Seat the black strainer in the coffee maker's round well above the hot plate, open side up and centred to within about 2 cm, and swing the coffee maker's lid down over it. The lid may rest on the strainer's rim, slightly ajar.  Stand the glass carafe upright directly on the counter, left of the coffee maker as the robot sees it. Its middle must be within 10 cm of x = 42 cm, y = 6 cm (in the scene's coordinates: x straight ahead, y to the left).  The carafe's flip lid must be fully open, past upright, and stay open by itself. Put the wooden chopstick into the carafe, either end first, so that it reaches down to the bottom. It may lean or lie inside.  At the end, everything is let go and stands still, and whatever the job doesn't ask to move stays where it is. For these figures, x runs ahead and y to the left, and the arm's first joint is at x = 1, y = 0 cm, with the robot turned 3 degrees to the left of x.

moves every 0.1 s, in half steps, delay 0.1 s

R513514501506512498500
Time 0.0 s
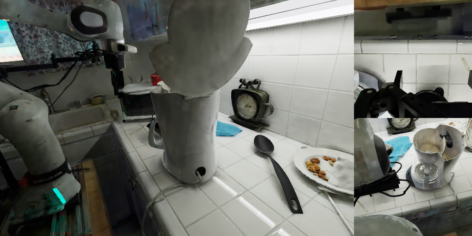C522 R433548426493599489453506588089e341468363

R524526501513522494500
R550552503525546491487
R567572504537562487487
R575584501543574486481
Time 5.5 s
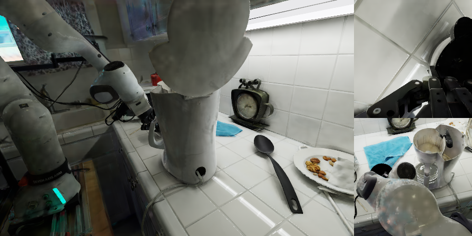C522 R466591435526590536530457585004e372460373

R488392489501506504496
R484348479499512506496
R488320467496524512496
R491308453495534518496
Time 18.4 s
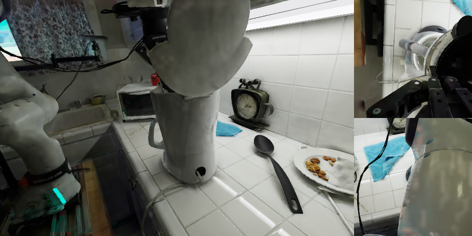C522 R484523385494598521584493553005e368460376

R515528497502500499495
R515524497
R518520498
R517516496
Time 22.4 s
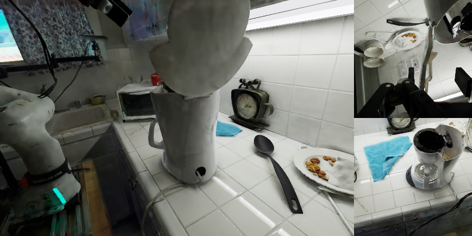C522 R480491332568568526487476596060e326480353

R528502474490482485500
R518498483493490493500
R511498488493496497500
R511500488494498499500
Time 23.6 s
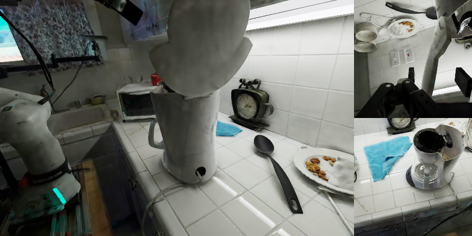C522 R485491328572563530475482595060e328484344

hold
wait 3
R515506504
R529508512
R559514521
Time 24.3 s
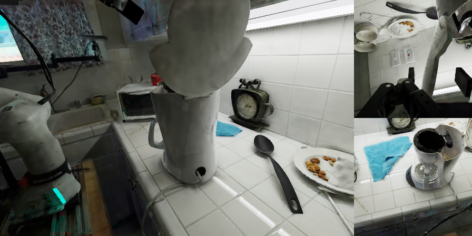C522 R485491328571563530475483595060e329483344

R587516526
R590512539497502499500
R585506549494504499500
R549488573488506496500
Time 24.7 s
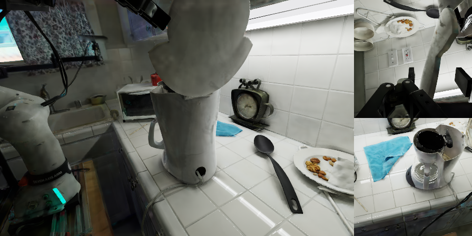C522 R495494333571564530473485595060e335480343

R512474595479506494500
R481474613470506491500
R462488621463508488500
R455512621457508485500
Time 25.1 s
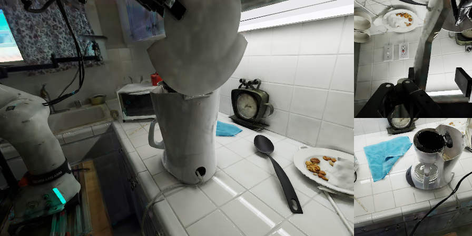C522 R500489348572565522472498596060e338475348

R451530621450506483500
R449550618447504482500
R445562613446504480500
R446578603445504479500
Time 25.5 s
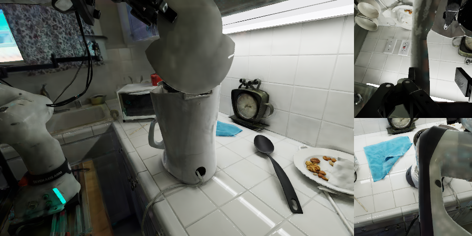C522 R496491367577564504473527593060e331474361

R448590595443506480500
R451598575449506481500
R458602559453506483500
R462592537464506485500
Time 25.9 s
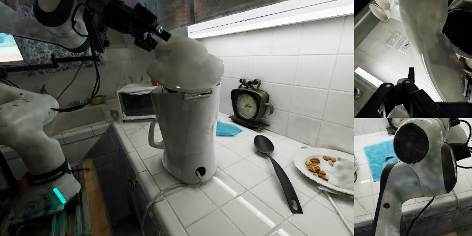C522 R492501383582557488475552582060e325475374

R467582522472506487500
R457562504483506489500
R447544492492506491500
R430530481498506494500
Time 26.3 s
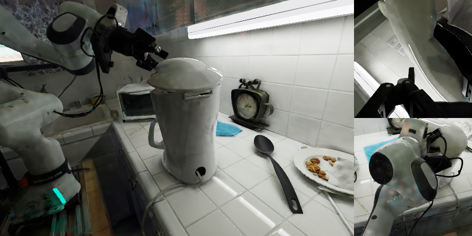C522 R489514390584550479478567571060e321478388

R418522478503508498500
R404522475512512507500e410590423
R396522473521516517500e415592398
R410518480523514516500
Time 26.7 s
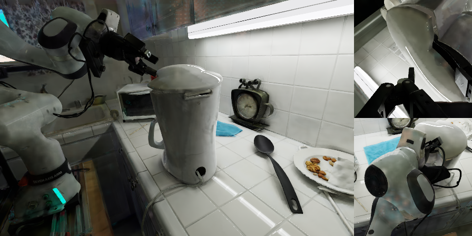C522 R480516388582552476480566572060e313485385

R426518486519512514500
R452520489511508509500
R470520487507506507500
R481522489505504504500
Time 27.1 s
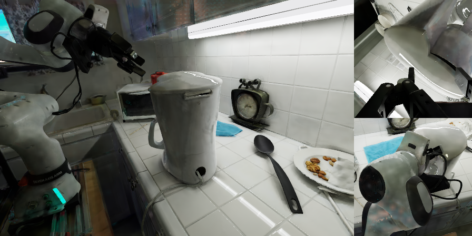C522 R472516387578558476480559578060e307493375

R484522491
R484520491
R484520491
R487516492
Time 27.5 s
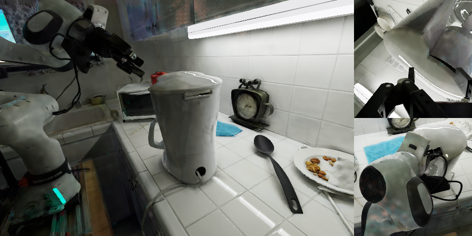C522 R471517386577559476480558579060e307493374

R490510492
R494504494
R498502497
hold
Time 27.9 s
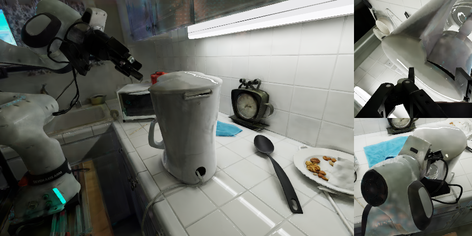C522 R470519386577560477480557579060e305495374

hold
hold
hold
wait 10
R501496502
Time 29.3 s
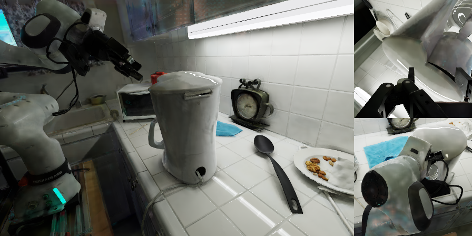C522 R469519385577560476480557579060e305496374

R501496502
R501496502
R499516503509502506500
R498538504516504513500
R496580505534510526500
R492616506548514536500
R489642509558516543495
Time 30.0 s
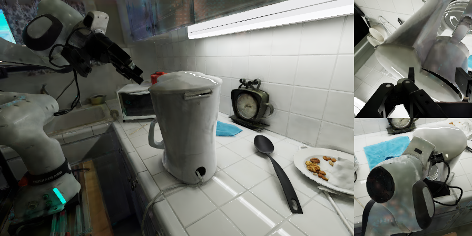C522 R469523385574564479479551583060e306494374

R487656516561518546495
R484646520558518543495
R483632521553516540500e569448438
R486596522539512530500e555462445
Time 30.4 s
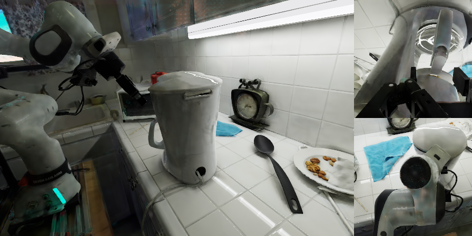C522 R469543385557582494479521595055e314485370

R488570522529508522500
R491540523519506511500
R493522519513504506500
R495510518508504502500
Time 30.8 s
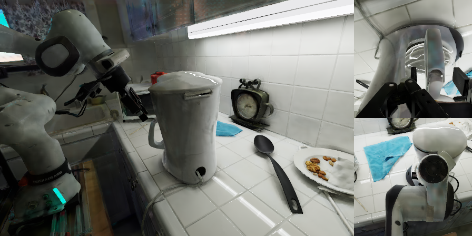C522 R467555385545589505482504598054e321480365

R497504517507502500500
R497504517507502500500
R497504517506502501500
R496504515
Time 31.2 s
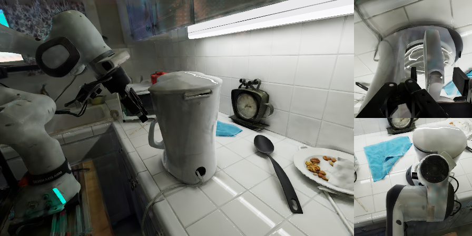C522 R467556386545589506483502599054e322480364

R498504511
R498502504
hold
hold
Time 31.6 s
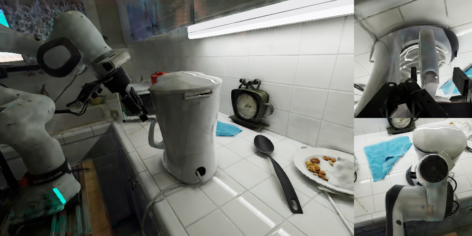C522 R467556388544589508484500599054e323479362

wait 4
R511508498499498498500
R523516499499496496500
R543530503500496493500
R557542506500496493500
R563548509
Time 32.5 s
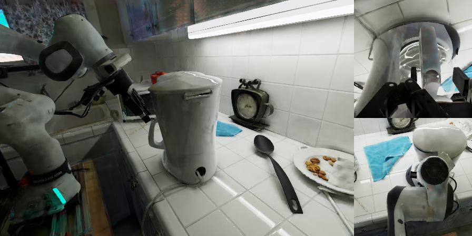C522 R470557388547588509483499599054e325477363

R563550509498496497500
R555542507
R547530502
R535514498
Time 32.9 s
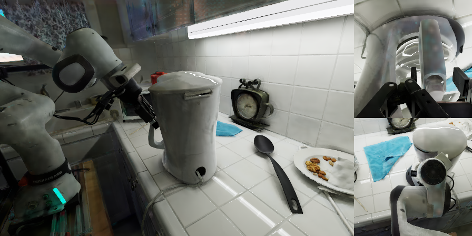C522 R476564390549586510482499598054e336470365

R527502497
R519494497497498499460
R517492496499498498460
R515492497499498498460
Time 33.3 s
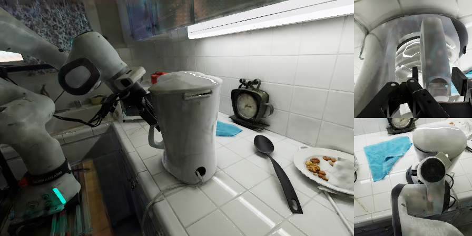C522 R478566390549587509482500598045e341468366

R511494498499498498460
R509498499498498501470
R506498498498500501471
R504498499500500500471
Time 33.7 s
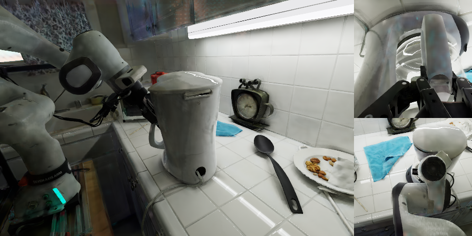C522 R480566390549587509482500598030e342467366

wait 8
R498494501
R498488501
R489486512501488497490
R479482523501478497490
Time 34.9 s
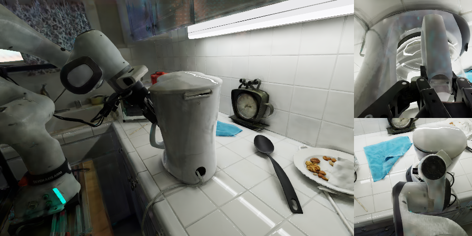C522 R480566389549587509481500598030e343467365

R463482539502464499490
R448484551502454499490
R437484561504448499490
R430486565506444498490
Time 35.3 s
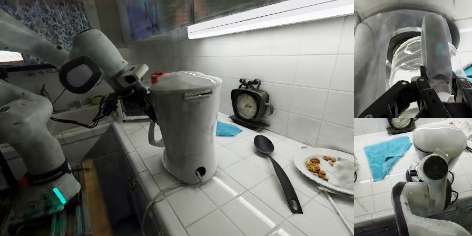C522 R478565394547587516464502593030e341469359

R427486567506442498490
R428486569506442498490
R433486566506442498490
R438488562507442500490
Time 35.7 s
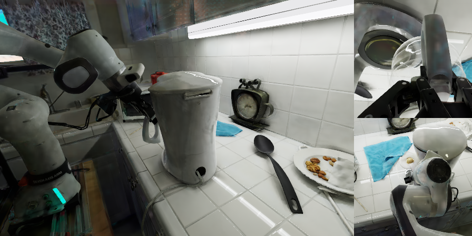C522 R471565401541587527442502581030e338475349

R445488558507440500490e501558408
R452490554507440500490e517554410
R461488550507438500490
R470486541504438499490
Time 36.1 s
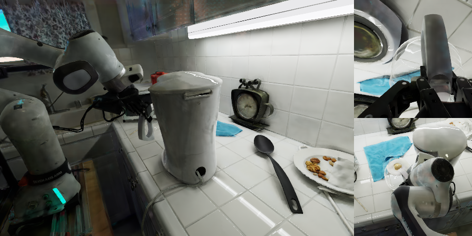C522 R462566410528587540418500557030e339481337

R475494535503444498490
R479502533502448499490
R479524530502458499490
R480542528500466500490
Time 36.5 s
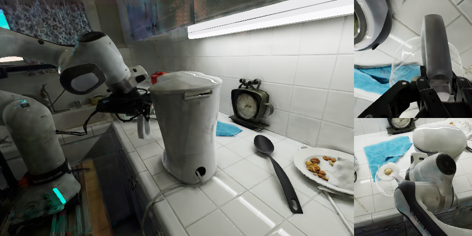C522 R459568416516586548405500532030e347484329

R486548519500476500490
R490546514499484498490
R498536511499492498490
R501528509
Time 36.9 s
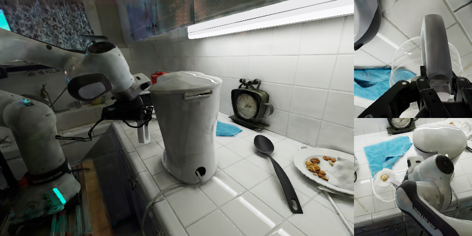C522 R456575418509586550402498519030e353483327

R501518509
R501512509
R501506509
R498502508
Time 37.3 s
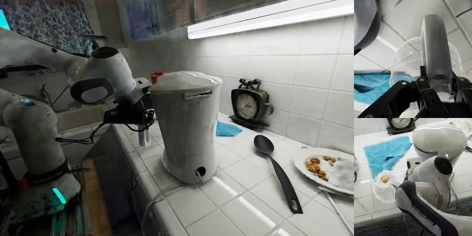C522 R456578418508587549402498518030e356482328

R498502508e501510490
R497502509
R497502509
R494500509
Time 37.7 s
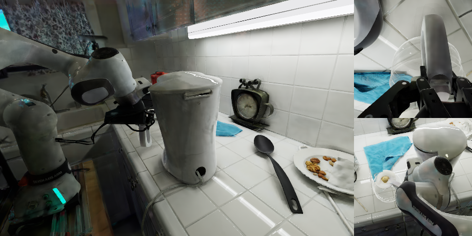C522 R457578418509587549402500518030e357482327

R493500507
R492498506
R493498504
R495498503
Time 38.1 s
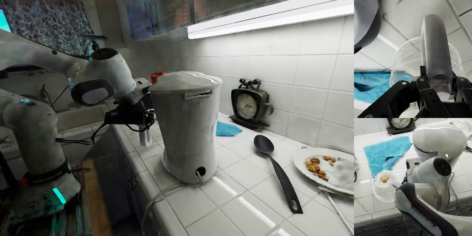C522 R457578419509587549402500518030e357482327

hold
hold
hold
hold
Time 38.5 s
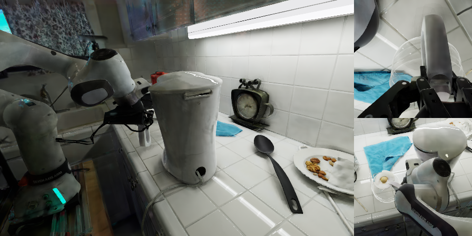C522 R456578419509586550402500519030e356483326

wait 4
R502498499500500500521
R502498499500500500521
R502498499500500500521
R501500497500500500513
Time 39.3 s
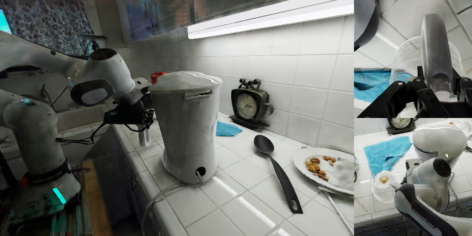C522 R456578420509586550402500519042e356483326

R499504496
R499508496
R499508496
R499508496
R499508496
R499506496
R499506496
R499506496
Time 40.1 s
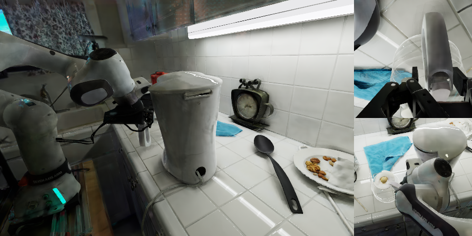C522 R456578420510586551402500519051e356483326

R499490491487500502500
R497474485476500504500
R497444471452500508500
R500418460435502510500
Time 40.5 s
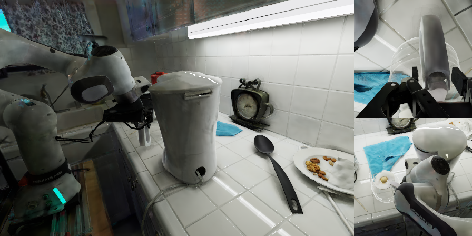C522 R455577419507589545402499518051e356482328

R506420465421502511500
R510432475415502513500
R514458493412502512500
R519476511411502514500
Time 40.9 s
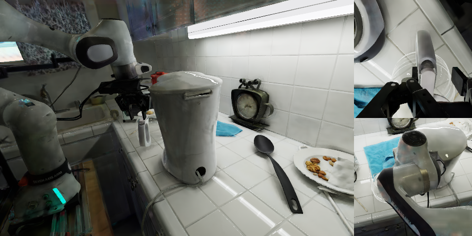C522 R453565413501599512402499518051e357474338

R523486523409502515500
R525490527408502517500
R527488530410502516500
R528486532409502515500
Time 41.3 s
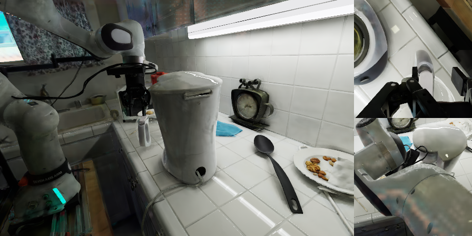C522 R453563414493595469402499518051e370463360

R525484531418502514495
R524484532427502510495
R520484527445502508500
R517484522460502505500
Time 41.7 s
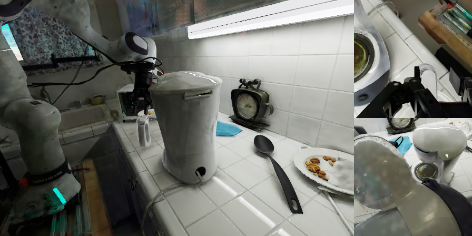C522 R454563417487575435402499518045e384461386

R513482516477502501500
R509480511487502499500
R503478508
R500478507
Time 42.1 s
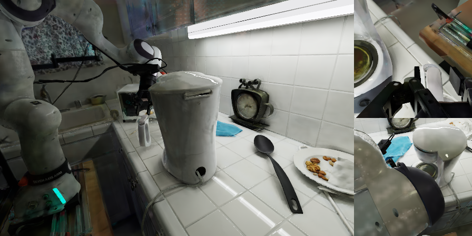C522 R456564418485566426402499518046e389463397

R497482507
R497484507
R497488507
R498492504
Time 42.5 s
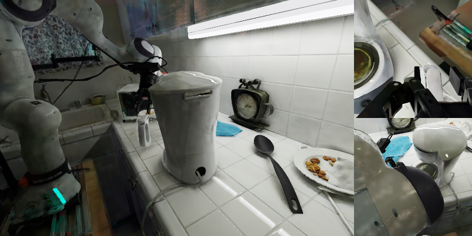C522 R456562419485565426402499519046e389463397

R498496501
hold
hold
hold
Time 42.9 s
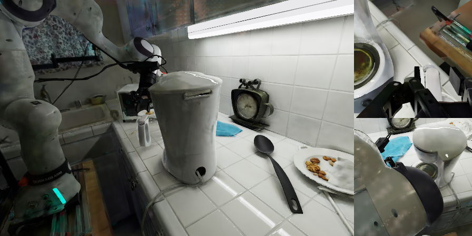C522 R456561419486565425402500519046e389463398

R498510501
R498520504
R498534504
R499546503
R498548501503500501495
R499548503503500501495
R499538503
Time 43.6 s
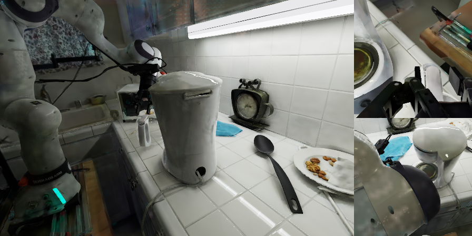C522 R456564419486564424402500519042e390464399

R499530503
R499526503507500500500
R499524503507500500500
R499524503507500500500
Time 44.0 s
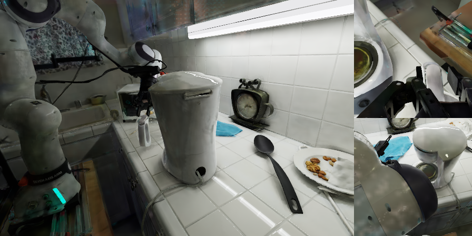C522 R456565419486563424402500519040e391464400

R499522503507500500500
R498518501
R497512499
R497508499
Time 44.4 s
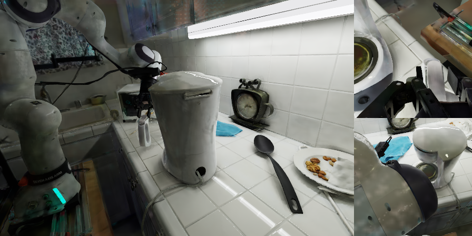C522 R456567420487565425402500518040e391464400

hold
hold
hold
hold
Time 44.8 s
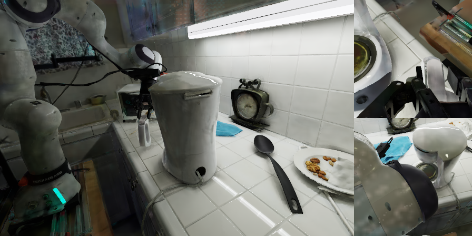C522 R456568420486565426402500519040e391464400

hold
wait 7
R499500498500500500460
R499500498500500500460
R499500498500500500463
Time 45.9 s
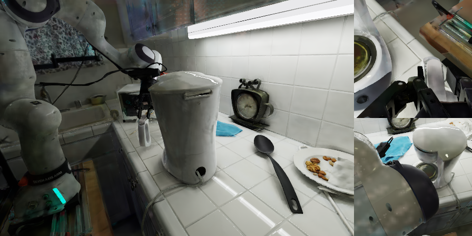C522 R456568420486566426402500519032e391464400

R499500498500500500473
R500500500500500500479
R500500500500500500479
R500500500500500500479
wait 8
R500498500508500497490
R501496497518500495490
R501496497536500493490
